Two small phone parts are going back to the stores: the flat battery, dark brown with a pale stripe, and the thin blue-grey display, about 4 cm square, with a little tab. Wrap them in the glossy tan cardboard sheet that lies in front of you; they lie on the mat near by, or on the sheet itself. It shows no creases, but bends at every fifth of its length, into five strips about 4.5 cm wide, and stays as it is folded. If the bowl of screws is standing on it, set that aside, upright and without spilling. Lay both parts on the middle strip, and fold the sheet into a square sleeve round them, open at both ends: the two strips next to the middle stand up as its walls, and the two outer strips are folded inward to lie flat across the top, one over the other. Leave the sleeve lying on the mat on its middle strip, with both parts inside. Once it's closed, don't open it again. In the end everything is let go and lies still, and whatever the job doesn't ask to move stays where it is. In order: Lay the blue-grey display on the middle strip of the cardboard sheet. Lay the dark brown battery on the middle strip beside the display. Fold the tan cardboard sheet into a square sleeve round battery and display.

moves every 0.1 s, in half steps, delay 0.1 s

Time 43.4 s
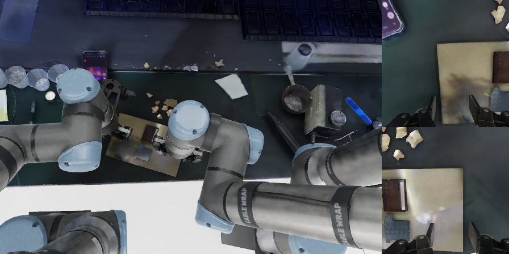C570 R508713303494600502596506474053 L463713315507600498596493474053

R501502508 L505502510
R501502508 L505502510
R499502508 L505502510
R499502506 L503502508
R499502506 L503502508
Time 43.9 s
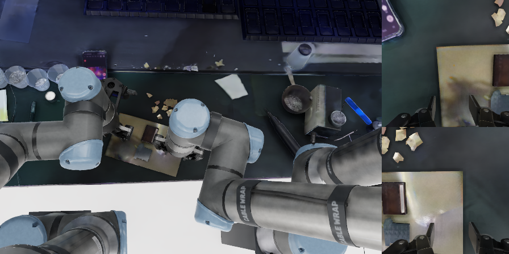C570 R508714304494600502596506474053 L463714316507600498596493474053

R499504506 L503502508
R499504506 L503504508
R499504506 L505504510
R501504508 L505504510
R501504508 L505504510
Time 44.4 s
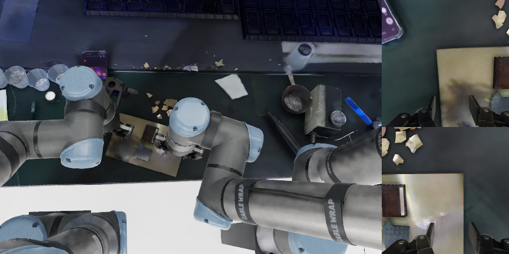C570 R508714305494600502596506474053 L464714317507600498596493474053

R501504508 L503504508
R499504506 L503502508
R498504504 L503504506
R498504504 L503504506
R498506504 L503506506
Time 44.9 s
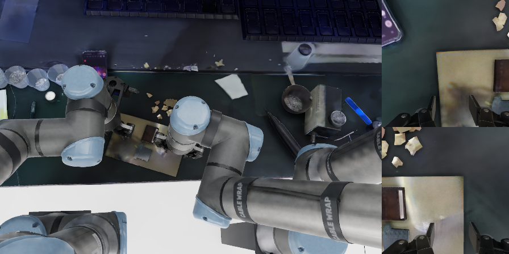C570 R508715306494600502596506474053 L464715318507600498596493474053

R498506504 L503506506
R498506504 L503506506
R498506504 L505506506
R498508504 L505506506
R498506504 L503506506
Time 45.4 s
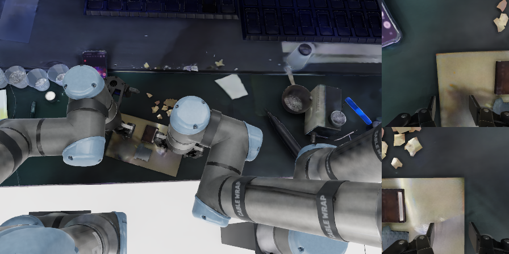C570 R508716307494600502596507474053 L464716318507600498596493474053

R498506502 L502506504
R500506502 L502506504
R500508500 L502506502
R500508500 L502508502
R500508500 L502508502
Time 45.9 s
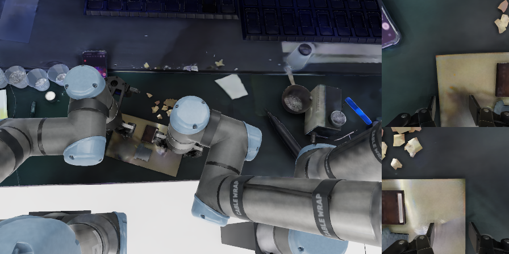C570 R508717307493600502596507474053 L465717319507600498596493474053

R500508500 L502508500
R500508500 L502508500
R500506500 L502506500
R500506500 L502506500
R500506500 L502506500
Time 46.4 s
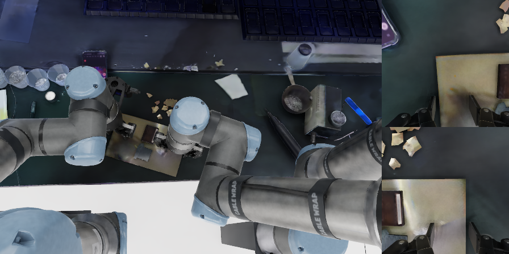C570 R508718307493600502596507474053 L465718319507600499596493474053

R500506500 L502506498
R500504500 L502504498
L502504498
R500504500 L502504500
L502504500
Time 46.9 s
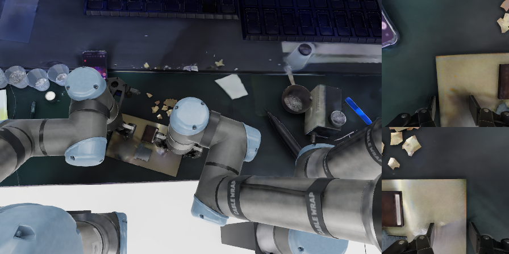C570 R508718307493600502596507474053 L465718319507600499596493474053

L502504500
hold
R500502500
R500502500
L500502500
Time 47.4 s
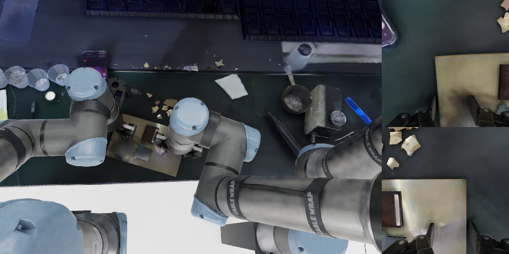C570 R508719307493600502596507474053 L465719319507600499596493474053

L500500500
hold
R500498500 L500498498
R502496500 L500496498
R502494500 L500494498
R502492500 L500492498
R500492500 L500492500
R500494500 L498494502
R498496500 L498494502
R498496500 L498496504
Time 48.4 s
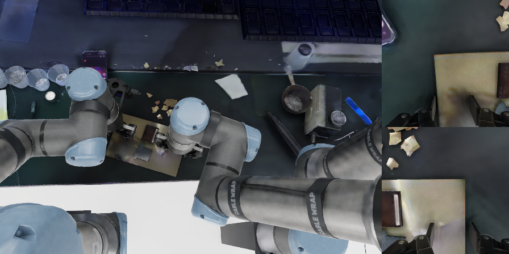C570 R508718307494600502596506474053 L465719318507600498596493474053

L498496504
L498498502
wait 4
R500502500
R500504500 L502502500
R500506500 L502504500
R500506500 L502504498
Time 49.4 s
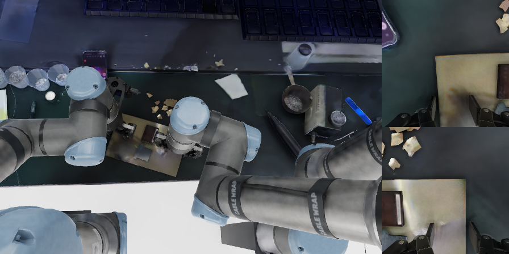C570 R508718307493600502596507474053 L465718319507600499596493474053

R500506500 L502504498
R502506498 L502504498
R502506498
R502504500
R502504500
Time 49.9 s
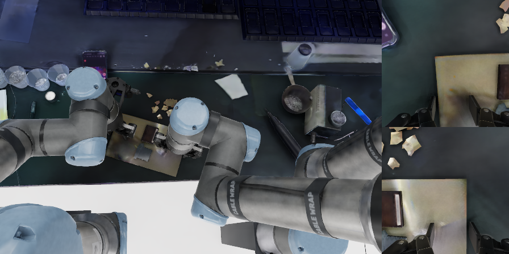C570 R508719307493600502596507474053 L465718319507600499596493474053

hold
R500500500
hold
R500498500
R502496500
R502494500
R502492500
R500492500
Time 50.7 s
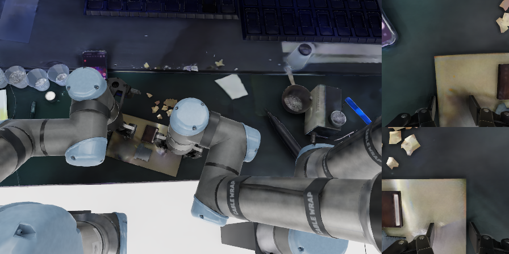C570 R508719307494600502596507474053 L465719319507600498596493474053

R498494500
R498494500
R498496500
hold
hold
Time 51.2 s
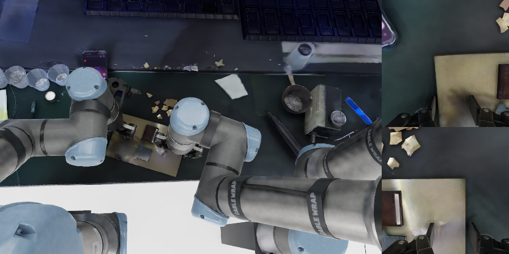C570 R508718307494600502596507474053 L465719319507600498596493474053

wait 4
R500502502
R498504502 L500498500
R498504502 L502500500
R496506502
R496504502 L504502500
R496504502 L504502500
R496502502 L506502499
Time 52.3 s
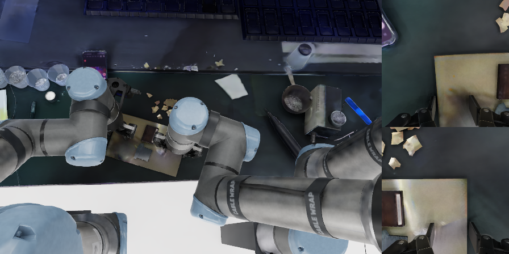C570 R508718307494600502596507474053 L465718319507600498596493474053

R496502502 L506502497
R496502502 L506502497
R496502502 L506502497
R496502502 L506502497
L504502498
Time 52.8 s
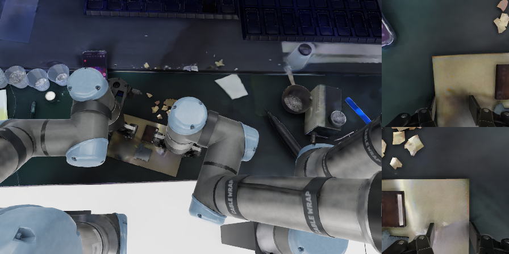C570 R507719307494600502596507474053 L466718319507600499596493474053

hold
L502500500500500502500
L502500500501500508500
L502498500504500516500
L502496500504500522500
L500492500507500527500
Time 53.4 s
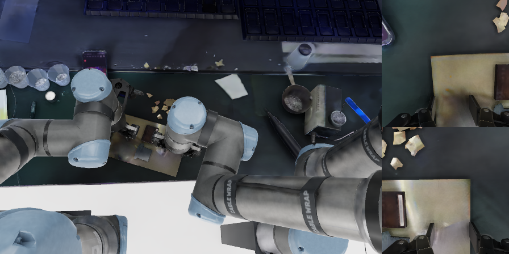C570 R507719308494600502596507474053 L466718318504600499596496474053

R500498500 L500490502510500533500
R500496498 L502488502510500539500
R500496498499500492500 L502486502506500515500
R502494498496500484500 L504484502499500490500
R500492498496500478500 L504482502493500469500
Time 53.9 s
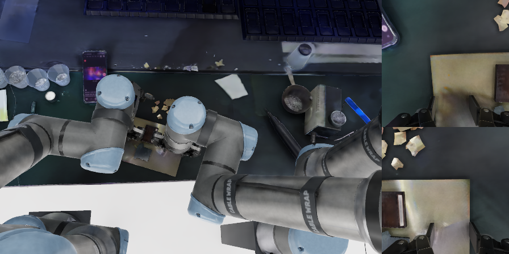C570 R507718308494600501596506474053 L467717318489599503596511474053

R500492500493500473500 L502482502489500455500
R500492500490500467500 L502484500489500459500
R500490500490500461500 L502488500493500469500
R496484500496500482500 L502488500496500478500
R494478501500500504500 L502488500496500486500
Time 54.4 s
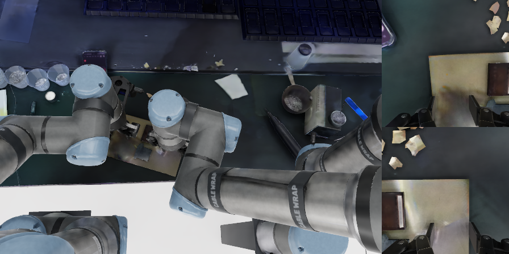C570 R506717308509600498596491474053 L467715318507600498596493474053

R494478501504500516500 L502490500497500490500
R494474501509500531500 L504488500497500492500
R494474501511500541500 L504486502499500492500
R496476500513500541500 L504488502499500492500
R496480500511500541500 L502488502499500492500
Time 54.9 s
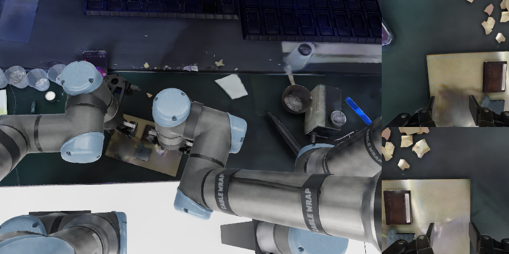C570 R505714308500600500596500473053 L468714318512599496596487474053

R504484498513500543500 L496488502496500480500
R512486497513500547500 L489486505493500469500
R515496494514500551500 L487494505489500457500
R517504494514500553500 L485502508486498449500
R515508494511500545500 L487506507489498457500
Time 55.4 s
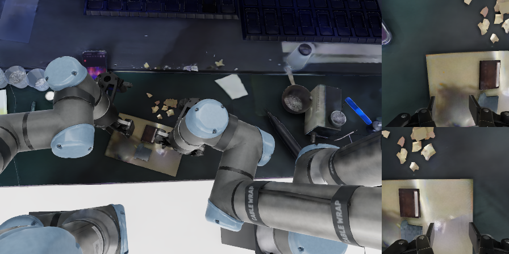C570 R506712308476597507593525474053 L467712318524597493593475474053

R506506497510500539500 L498506504490498461500
R494504501510500533500 L510504501492498467500
R490502503507500525500 L514502498495500474500
R484498504504500516500 L518498496496500482500
R484496504503500510500 L518496496499500490500
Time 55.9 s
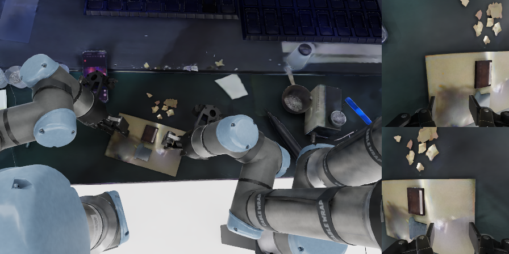C570 R506713308457590512586544476053 L467713318542590488587456476053

R482496504 L520496496
R480496504 L520494496
R482496504 L518496496
R486496504 L514496496
R496496500500500504500 L504494500
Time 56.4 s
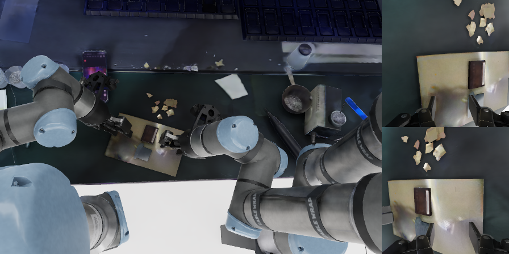C570 R503712309454588513585547477053 L470713317545588488585453477053

R504494498501500506500 L494492503
R506496497501500506500 L492492503
R508496497501500508500 L490488505
R506496497503500510500 L489486505500500498500
R506496497503500510500 L489484505
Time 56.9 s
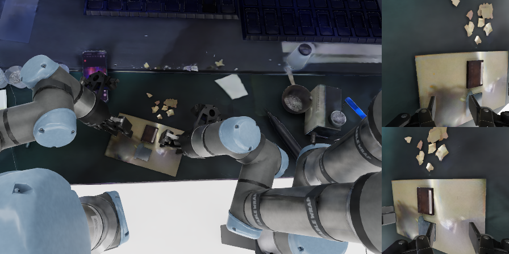C570 R503711309452587513583550477053 L470712317545588487585453477053

R506496497503500510500 L489484505
R504496498503500510500 L490484505
R504496498503500508500 L490484505500500498500
R504498498503500508500 L490486505
R504498500501500508500 L492486503
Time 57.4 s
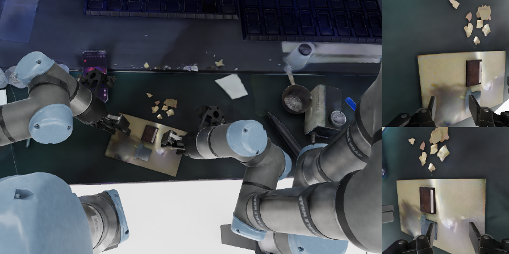C570 R503710308447584515581555478053 L469710318546588487585452477053

R504498500501500506500 L492488503
L492488503500500498500
R504498498500500504500 L494490505
R502498498500500504500 L494490505
R502498498503500506500 L494490505
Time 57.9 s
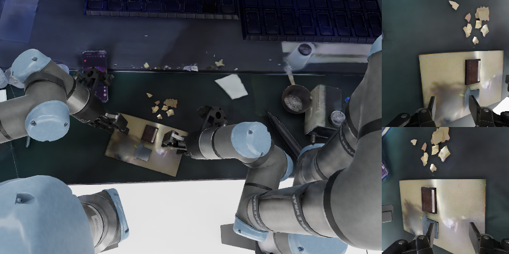C570 R504710308445582515579557478053 L468708318547587486584451477053

L494490505502500498500
L494490503
R502500500500500504500 L494490503
R502498500500500504500 L494490503
L494490505
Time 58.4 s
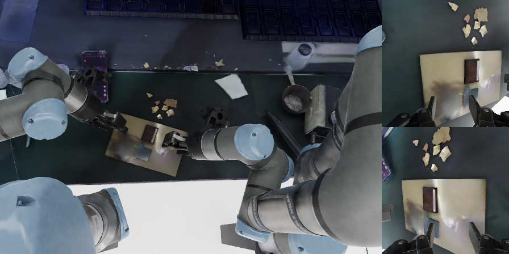C570 R504710308443580516577560479053 L467707318547587486584451477053

R502498500501500506500 L494490505500498498500
L494492505
L496494504
L496496502
L498496502
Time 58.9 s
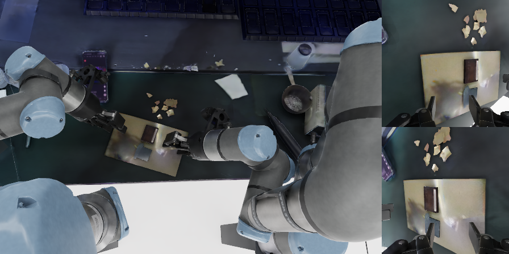C570 R504709308440579516576562479053 L466706318548587486584450478053

L498496502
hold
hold
hold
hold
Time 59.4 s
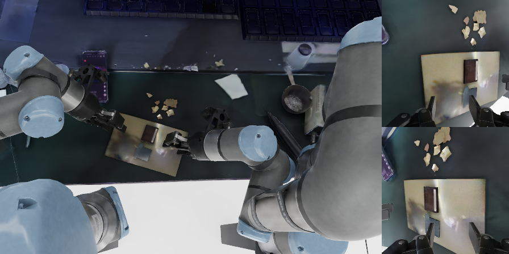C570 R504710308440579516576562479053 L466706319548587487584450478053

hold
hold
R502504498497500488500 L498510500503502512500
R508508497493500475500 L496518500507502523500
R508508497493500475500 L496520500507502523500
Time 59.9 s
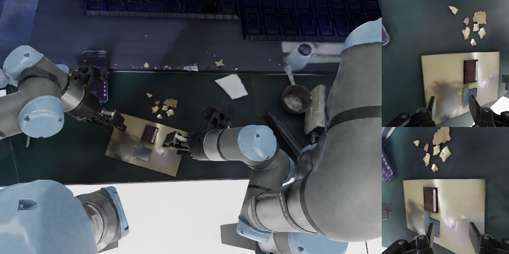C570 R504710308442580516577561479053 L466706319547587487584451477053

R510510497490500467500 L496524498507500531500
R512510497490500463500 L496528498510500537500
R510510497492500467500 L498522498507500531500
R512510497490500463500 L496526498510500535500
R512512497490500461500 L496526498510500537500
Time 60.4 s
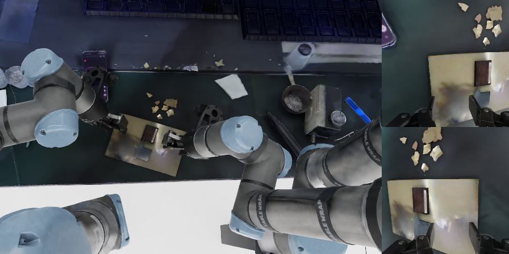C570 R505711308456589512586546476053 L465709319532594491591466475053

R510510497490500467500 L498522498509500531500
R508510497490500465500 L498526498510500533500
R508512497490500465500 L498526498510500533500
R508510497490500467500 L498524498507500531500
R506512497490500467500 L500524498505500524500
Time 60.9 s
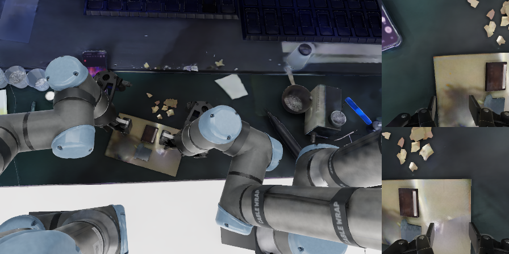C570 R507713308473596508593528474053 L465712319515599496595484474053

R506510497491500469500 L500524498504500516500
R506510497493500471500 L500522496501500510500
R504510498493500473500 L500520496
R504512500496500480500 L502520496
R502514500497500488500 L502518496
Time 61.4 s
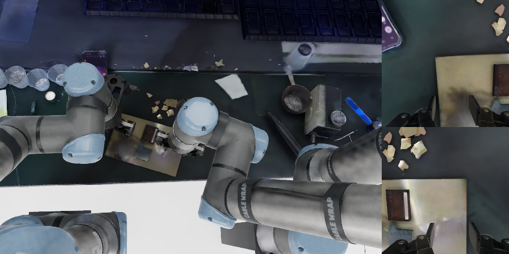C570 R507715307489599503596511474053 L465715320507600498596493473053

R502514500497500492500 L502516496
R500514500 L502514496
R500514500 L500512496
R500512500 L500510496
R500512500 L500510496
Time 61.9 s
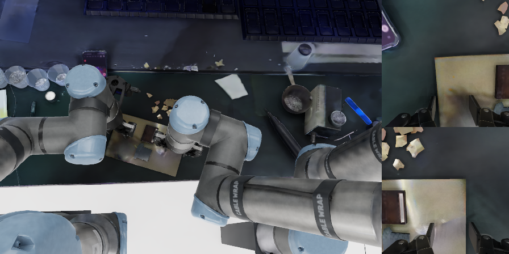C570 R508716307493600502596507474053 L465717319507600498596493473053

R500510500 L500508496
R500510500 L500508496
R500508500 L500508496
R502508500 L500506496
R502508500 L500506496
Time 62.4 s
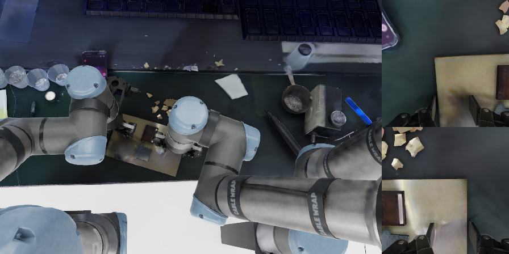C570 R507717307493600502596507474053 L465718319507600498596493473053

R500508500 L502506496
R500508500 L502506496
R498506500 L504506498
R496504500 L504504498
R496504500 L506502497
